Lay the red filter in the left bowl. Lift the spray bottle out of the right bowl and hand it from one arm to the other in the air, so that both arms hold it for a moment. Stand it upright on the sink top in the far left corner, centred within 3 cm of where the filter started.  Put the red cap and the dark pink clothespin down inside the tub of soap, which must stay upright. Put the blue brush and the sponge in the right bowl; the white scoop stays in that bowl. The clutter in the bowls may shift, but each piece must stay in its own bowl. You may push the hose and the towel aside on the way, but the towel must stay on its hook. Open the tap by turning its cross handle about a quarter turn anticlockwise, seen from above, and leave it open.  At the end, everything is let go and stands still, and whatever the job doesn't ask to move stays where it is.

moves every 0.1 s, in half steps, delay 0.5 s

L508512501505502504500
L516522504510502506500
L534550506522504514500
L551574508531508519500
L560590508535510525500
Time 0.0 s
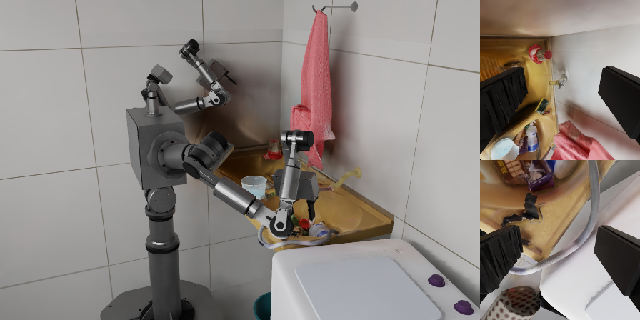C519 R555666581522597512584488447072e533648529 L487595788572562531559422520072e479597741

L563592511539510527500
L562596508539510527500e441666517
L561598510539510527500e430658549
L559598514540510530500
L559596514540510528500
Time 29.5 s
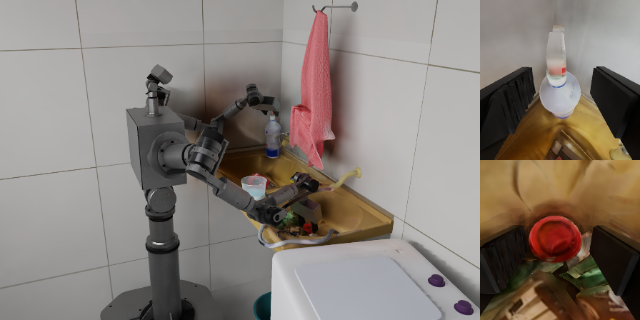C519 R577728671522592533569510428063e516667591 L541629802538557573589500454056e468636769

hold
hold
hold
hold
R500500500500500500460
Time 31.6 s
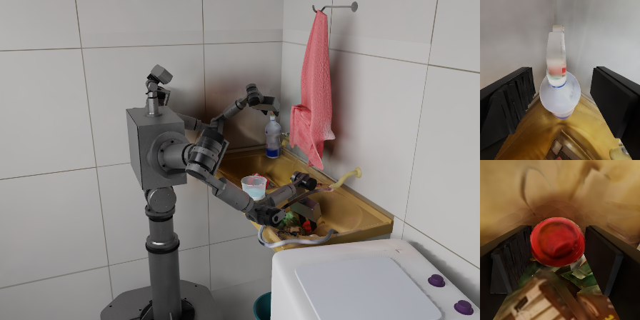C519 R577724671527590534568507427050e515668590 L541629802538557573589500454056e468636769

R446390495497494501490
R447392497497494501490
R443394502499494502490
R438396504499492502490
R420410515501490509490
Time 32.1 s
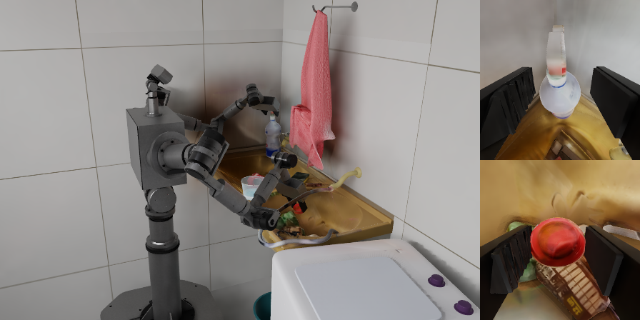C519 R564698667537587532568498427049e511671589 L541629802538557573589500454056e468636769

R408428523501488513490
R398456531503486519490e486468550
R392480540503486523490e474482541
R407498537504488521490
R417506533505488519490
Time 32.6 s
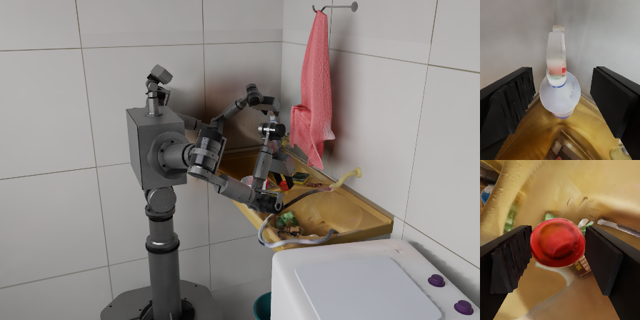C519 R546671666532589531573498431049e515661602 L541629802538557573589500454056e468636769

R446506521501492513490
R469504513501496507490e502498501
R484502506e509500495
hold
hold
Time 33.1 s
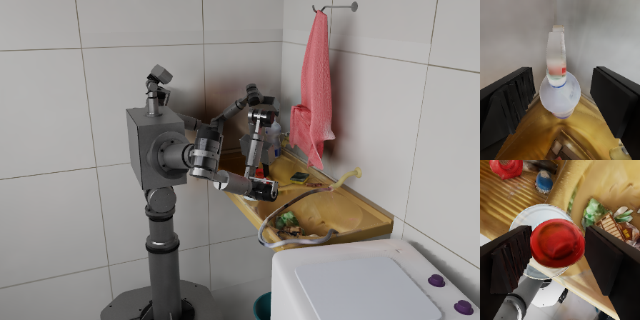C519 R520663675511592537579514441050e510655613 L541629802538557573589500454056e468636769

hold
R502512501496500500490
R504526502491500501490
R503542503487500501490
R503552503484500502490
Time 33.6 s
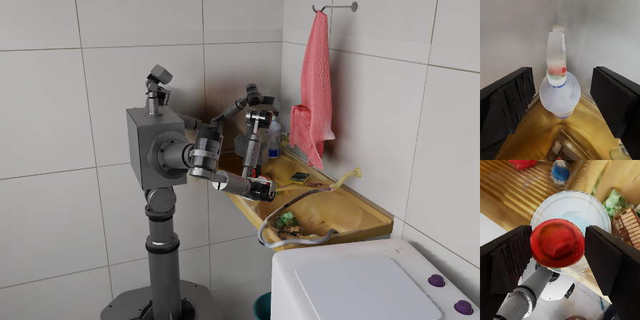C519 R514664677505593538580519443050e508656614 L541629802538557573589500454056e468636769

R503550503486500503490e512502492
R503544503488500502490e515500491
R506534500489500500490
R504526502491500501490
R501518503
R500510500497500501490
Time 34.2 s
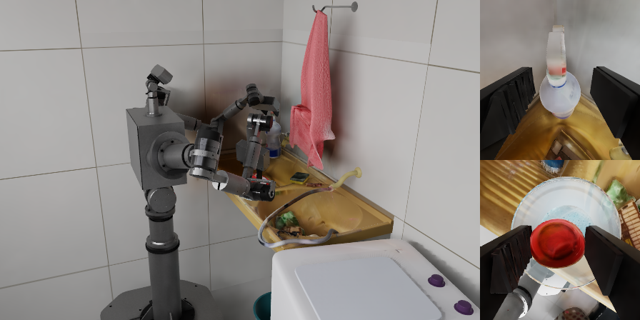C519 R515674678504596528580514441050e508656614 L541629802538557573589500454056e468636769

R500504500
hold
hold
hold
R500500500500500500514
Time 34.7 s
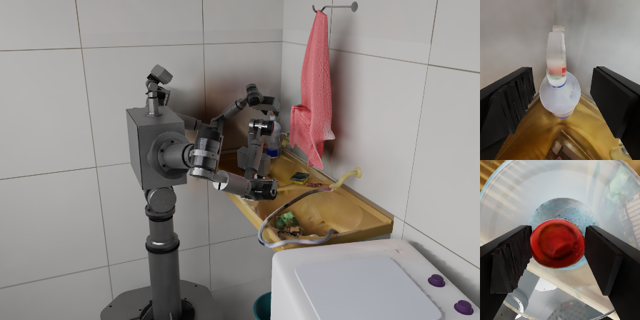C519 R516681679503598521580510440050e509657613 L541629802538557573589500454056e468636769

R500500500500500500507
hold
hold
hold
hold
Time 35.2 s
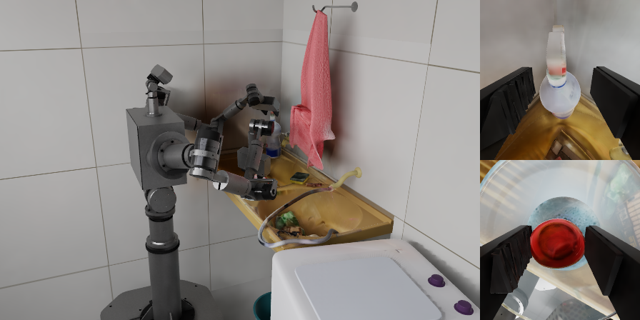C519 R516682679503598520580510440052e509657613 L541629802538557573589500454056e468636769

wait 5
R499496497 L492510488495500502516
R499490497501500498500 L485518479492500503516
R499476497506500496500 L472538454482498508500
R498464495508498497500 L459556431471496512500
R502454486509498495500 L453564420469498513500
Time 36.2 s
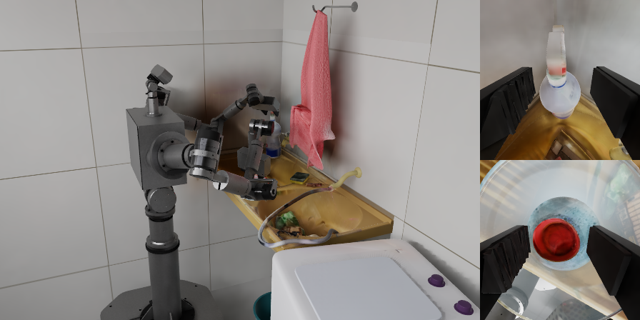C519 R516682679503598520580510440057e509657613 L541629802538557573589500454056e468636768

R504446480511496494500 L451568415467498512500
R514452462508494492500e534490486 L453572411466498514500
R522462446503494493500e540492478 L456570412466498514500
R530478439500496494500 L475572409464496513500
R531494435498496495500 L493574408463496515500
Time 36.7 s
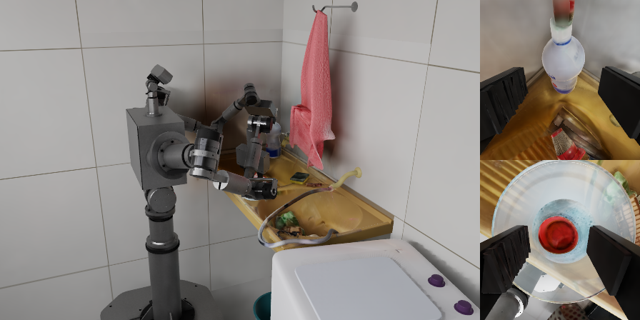C519 R515676677505597524581510442057e510656613 L533638790532571563590499456072e468638763

R530500432496494494500 L514574408465498516500
R530502432494494493500 L531574409466498514500
R532504433493496495500 L538570410466496514500e509484484
R531502435495496496500 L539570410467496517500e513476495
R527502440495496496500 L538578418470498514500
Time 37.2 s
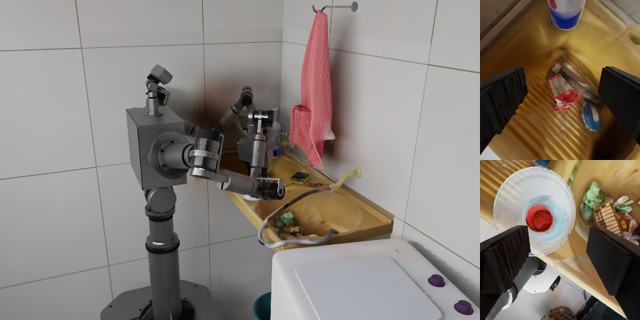C519 R520666665510595528584507447057e518654608 L522657766519591537592497460072e468644750

R523502449495496496500 L534586423473498513500
R519502460 L523588445481498509500
R516502468497498497500 L509588467489498506500
R509502478e522494474 L502564484
R505500487e520492478 L497540497
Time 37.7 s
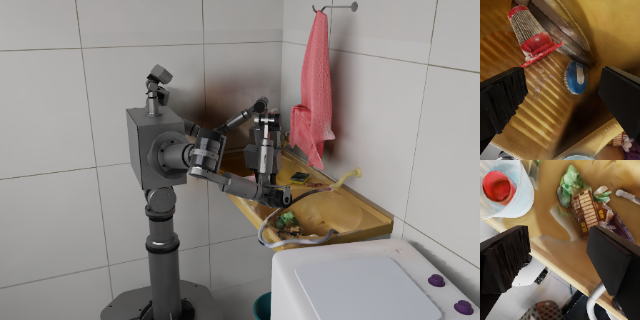C519 R528666647513596524587501451057e525656598 L532678741505600506593497463072e469642743

R503500493 L498520499e497506512
Le499500513
hold
hold
hold
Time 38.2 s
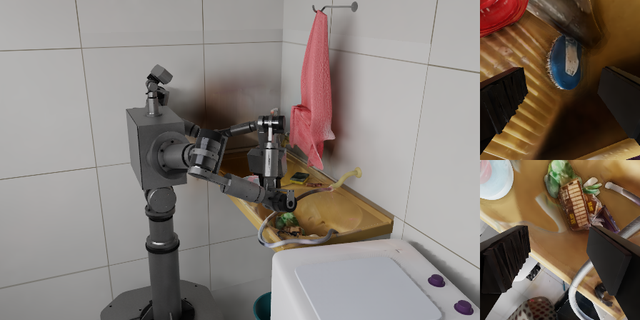C519 R532667637514597521588497453057e529656590 L536698731500600493594498465072e469643741

hold
L501516498
L503532497
L502546496
L500554494
L500552496
L500544496
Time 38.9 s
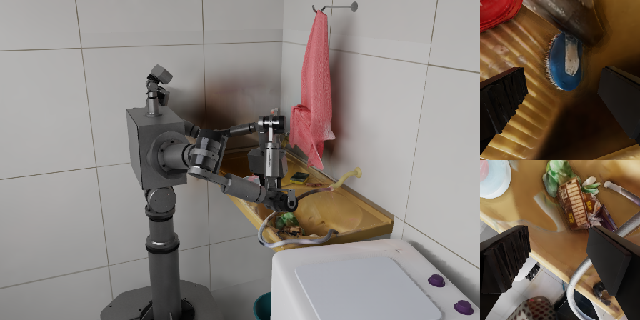C519 R532667637515597521588497453057e530656589 L536700730500600493594498465072e468644742

L502534496
L501526498e500500511
L500516500e499500513
L499510502
L500506500
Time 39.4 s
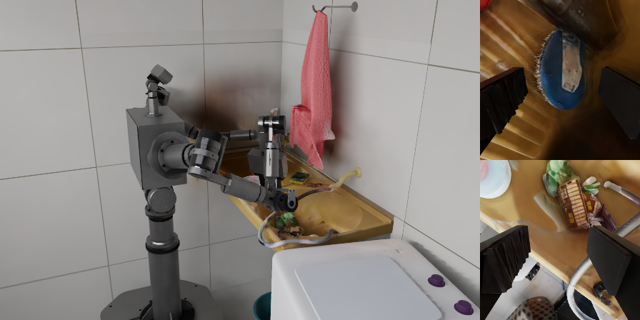C519 R532667637515597521588497453057e530656589 L537712729500600492594498466072e467646741

hold
hold
hold
L500502500
L500504500
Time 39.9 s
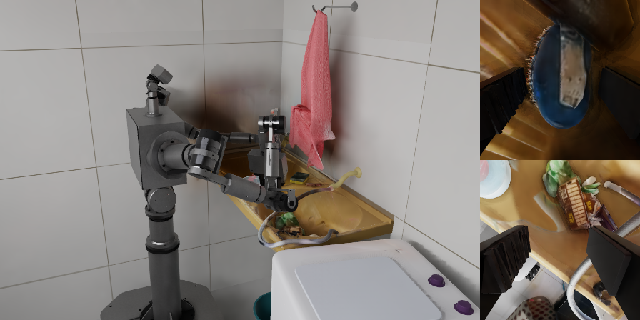C519 R532667637515597521588497453057e530656589 L537718728500600493594498465072e467646742

L500504500
L500504500
hold
L500502500
L500504500
L500506500
L500506500e501498513
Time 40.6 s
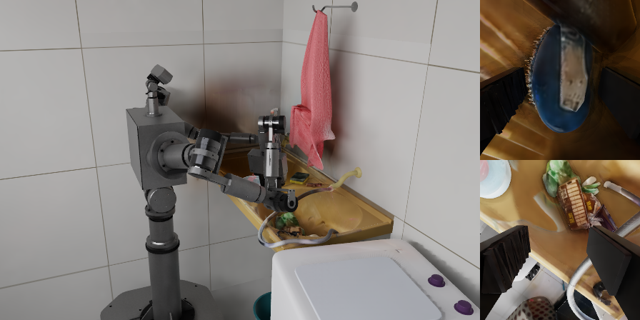C519 R532667637515597521588497453057e530656589 L537719728500600493594498465072e467646742

Le500498515
L498502504
L499504502
L500506500
L500504500
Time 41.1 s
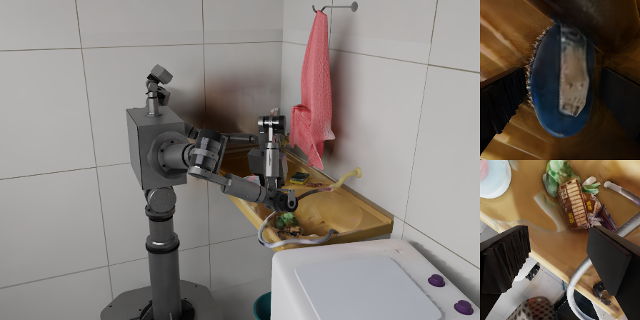C519 R532667637515597521588497453057e530656589 L537720728499600492594498465072e467646742

L500500500
hold
hold
hold
L500502500500500500460
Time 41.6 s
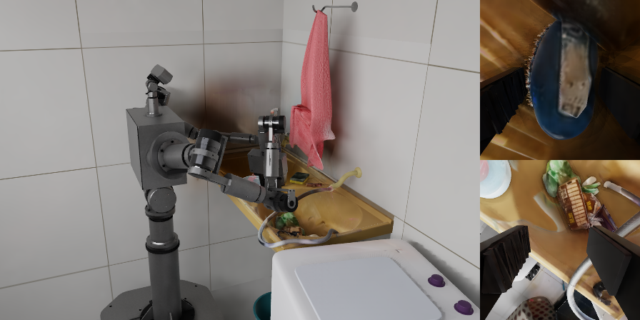C519 R532667637515597521588497453057e530656589 L537720728500600493594498465072e467645744

L500500500500500500460
L500500500500500500460
L500500500500500500460
L500500500500500500460
hold
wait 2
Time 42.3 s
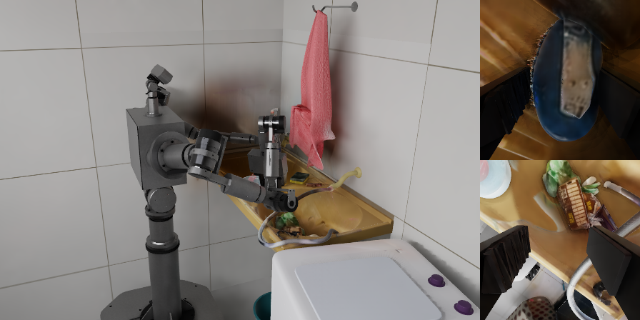C519 R532667637515597521588497453057e530656589 L537721728500600493594498465060e467645744

hold
L496486498501504498490
L492472499502510496490
L484444498501522492490
L478418495503532488490
L474410496504536486490
L472402495504536486490e491508533
L480402490502538484490e499496534
L486406488506542481490
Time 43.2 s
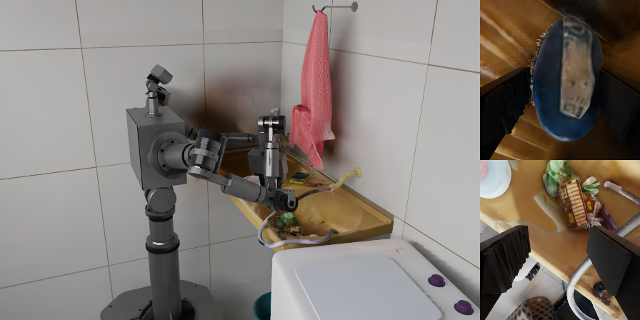C519 R532667637515597521588497453057e530656589 L535716727501600493591496460060e466647745

L503422471505542478490
L520436456504542476490
L538456444504540474490
L553474435505538472490e510480506
L559486431505538472490e510480508
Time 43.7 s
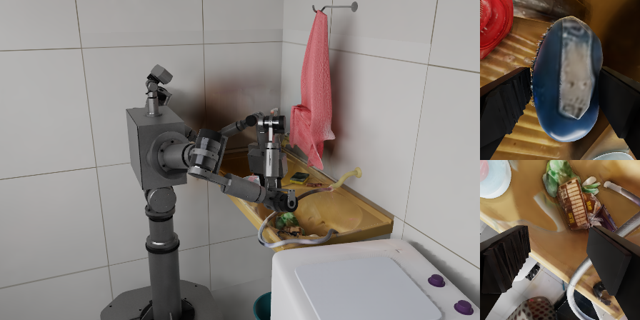C519 R532667637515597521588497453057e530656589 L529690726513599494570486430060e463651751

L561494432507536473490
L561496432507536473490
L562494428505538472490
L562496428504536474490e510482496
L559498431506536474490e512478496
